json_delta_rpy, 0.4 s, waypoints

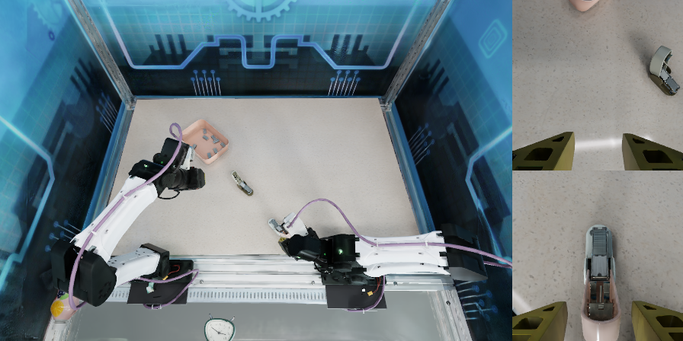R 106 -102 52, 53 44 -72, 65 -76 2, 42. L 252 201 149, 40 -21 -89, 1 -97 23, 32. Camera -169 -1 944, 50 1 -86, 1 -100 0

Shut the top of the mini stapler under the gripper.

{"right": {"position": {"x": -0.3, "y": -0.2, "z": 0.6}, "rotation": {"roll": 0.8, "pitch": -0.1, "yaw": -0.1}, "grip": 0.34}, "left": {"position": {"x": -0.2, "y": -0.4, "z": 0.2}, "rotation": {"roll": 0.1, "pitch": 0.3, "yaw": 0.1}, "grip": 0.35}}
